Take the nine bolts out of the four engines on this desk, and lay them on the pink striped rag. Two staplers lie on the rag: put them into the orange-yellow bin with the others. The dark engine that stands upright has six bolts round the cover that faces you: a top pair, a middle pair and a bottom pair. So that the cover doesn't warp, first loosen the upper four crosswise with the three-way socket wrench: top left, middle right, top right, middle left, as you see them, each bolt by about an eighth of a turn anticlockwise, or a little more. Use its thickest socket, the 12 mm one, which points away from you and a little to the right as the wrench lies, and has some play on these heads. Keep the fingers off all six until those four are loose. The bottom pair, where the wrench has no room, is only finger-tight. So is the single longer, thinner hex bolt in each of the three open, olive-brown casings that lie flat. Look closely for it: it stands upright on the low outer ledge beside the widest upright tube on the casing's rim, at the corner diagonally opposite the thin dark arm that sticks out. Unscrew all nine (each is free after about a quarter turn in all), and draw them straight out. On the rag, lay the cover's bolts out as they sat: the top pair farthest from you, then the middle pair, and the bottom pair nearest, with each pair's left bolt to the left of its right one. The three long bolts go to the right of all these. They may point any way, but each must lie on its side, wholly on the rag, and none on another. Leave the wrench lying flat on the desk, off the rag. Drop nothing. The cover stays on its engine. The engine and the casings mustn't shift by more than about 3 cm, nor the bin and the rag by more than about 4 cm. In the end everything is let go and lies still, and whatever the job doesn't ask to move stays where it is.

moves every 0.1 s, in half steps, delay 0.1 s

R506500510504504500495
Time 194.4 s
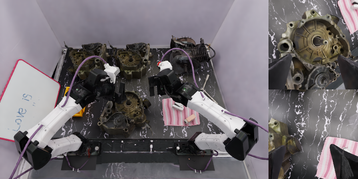C559 R532688368477565573596504527086 L481684353555567550582469452086

R513498522509510499495
R527496546518520499484
R542490571527532498488
R550486589534540498479
R554482598538542498487
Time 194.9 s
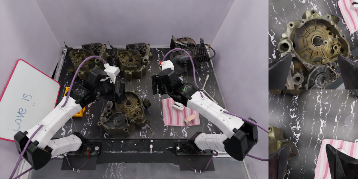C559 R537690373486561578598501517067 L481684353555567550582469452086

R554478598541544499479
R552474595543542498487
R540470576537534499491
R535470567534530498487
R532468558531526501488
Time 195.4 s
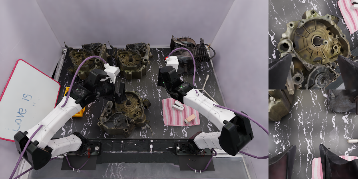C559 R545690388504546589600498496038 L481684353555567550582469452086

R531472552528524500491
R528478544523522500500
R524480537521520499500
R520482530516516500500
R520484526516514500495
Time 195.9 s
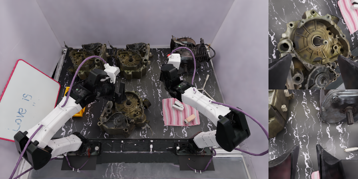C559 R548688394512538592599498488034 L481684353555567550582469452086

R521486524513514499495
R521486524513514499500
R520486526513514499500
R517486520513512499500
R514486515511510498500
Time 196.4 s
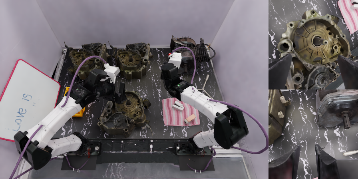C559 R550688397516535592599499484029 L481684353555567550582469452086

R512488512509508499500
R511490510506508499500
R510490508506508499500
R510490508506508499500
R509490507507506500500
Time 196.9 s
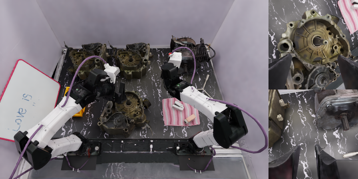C559 R551688398518533593598498482029 L481684353555567550582469452086

R505490504505504501500
R504494502
hold
hold
hold
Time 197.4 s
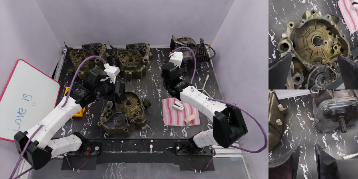C559 R552686399520530593598499479029 L481684353555567550582469452086

hold
R511502498 L511496496502506499500
R524502497 L523492491503510501500
R550500498500496500500 L547482481506522499500
R568494497501492502500 L567470476509532499500
R558482496502490503500 L564464483512530497500
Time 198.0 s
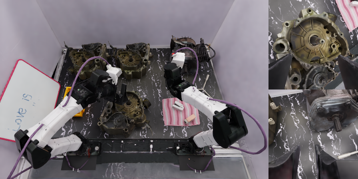C559 R560690398524533591597496476029 L486685350557568545579470446086

R556474500505486504500 L566454486516530495500
R551478500505482504500 L566456486516532495500
R560490499502480503500 L572454485518534494500
R569490499502482503500 L579456488517538493495
R563484500504480502500 L580458490518538492495
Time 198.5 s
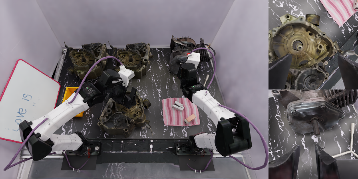C559 R578689398524533591597498475029 L497682346564567537568473431085

R557484501504478502500 L582458493517540490500
R558484503505476501500 L585458494519542489500
R558484503505476501500 L586460496518542487500
R558484503505476501500 L584462497518542487500
R556482504506474503500 L586466500518542487500
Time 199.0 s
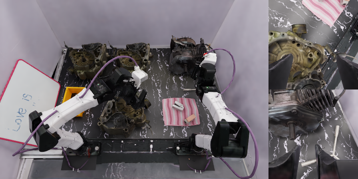C559 R597689397523534591597499476029 L510680345570566526552477418081

R554480505506474503500 L586468500518544487500
R553482508505474501500 L585468503518544487500
R554482512505474501500 L591474504520548486500
R557478518507474500500 L596478506519552484500
R541464522511476498500 L584480504517546485500
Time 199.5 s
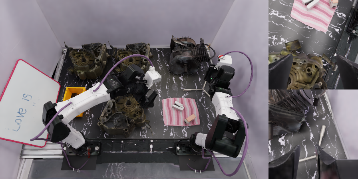C559 R614693395519537591598501479029 L523681346575565513532482407081

R523454523512476497500 L585490506517548485494
R509452523514476496500 L587498506517550485494
R500454523512480497500 L577494505516544484500
R498460520512484497500 L577508508516544484500
R491462519511486498500 L572520508515544486500
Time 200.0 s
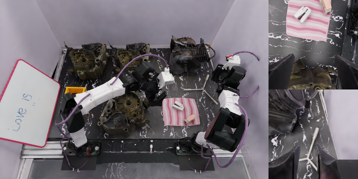C559 R621692395515536592599502484029 L536687349577564500511486402076

R488462519511486498500 L575520513516544484500
R490462518510488497500 L577530520516542484500
R490462518510488497500 L568542518514540485500
R492466514508490498500 L565544520512540486500
R492480510506494499500 L551522516511532484500
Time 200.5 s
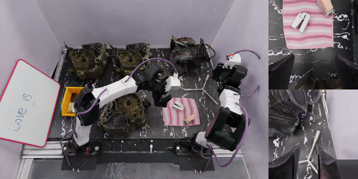C559 R620688397511533594599501488029 L546699353575564487492490401076

R496494505 L552522518510532482500
L551526516510532482500
R500504500 L560532523510534482500
R499504498 L549530520510528485500
R499504498 L540530516506526487500
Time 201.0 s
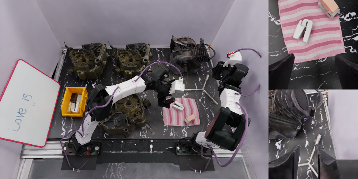C559 R619686398509531595599501490029 L555710356574564479477495403076

R501504497 L533518513506524487500
R501504497 L534506515505522485500
R501504497 L529508513505520488500
R501504497 L518512508499518491500
R501504497 L515510505499516494500
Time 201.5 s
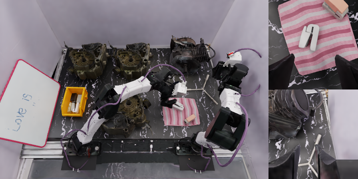C559 R619686398509531595599501490029 L560716359574563475468500405076

R501504497 L508502502498514492500
R501504497 L508500502498512492500
R501504497 L507498500496512493500
R502504499 L509502504497512495500
L509506504497512495500
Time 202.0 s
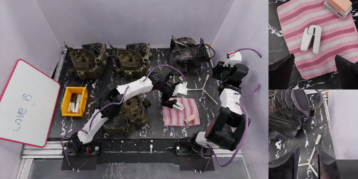C559 R619686398509531595599501490029 L562719360573562473465501406076

R501504497 L505504501497510495500
L502498499495510496500
R501504497 L502490499496508493500
L502488499496508493500
L501490497494506494500
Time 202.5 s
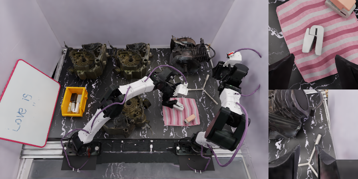C559 R619686398509531595599501490029 L562721360573563472463501407076

L501490497494506494500
L501490497494506494500
L501492497497504495500
L501496497
hold
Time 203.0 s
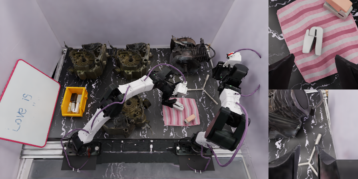C559 R619687398509531594599501490029 L562719360574560469461500408076

hold
hold
hold
L510512497501500502494
L520520495501502502494
L534532491501504502493
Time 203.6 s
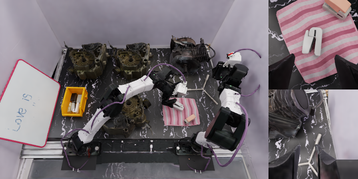C559 R619687398509531594599501490029 L563720360574560468460500408071

L543538491
L538536487
L533530481499504503500
L529520483
L526512489
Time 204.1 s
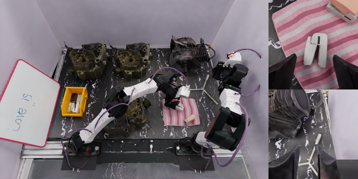C559 R619687398509531594599501490029 L569727359573560466458500409068

L519512489
L513508490
L513508490499498503494
L515508491501496502494
L518510492501496502495
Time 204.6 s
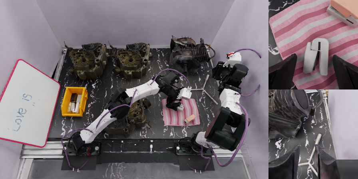C559 R619687398509531594599501490029 L571729359572560465457500410063

L517512490
L515512494
L515508498
L513500502
L512500505
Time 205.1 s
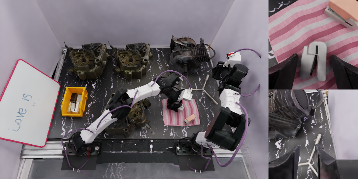C559 R619687398509531594599501490029 L571731357572560464457498410062

L512500505
L511500503
L511498503
L508498502
L504498502
L502498503
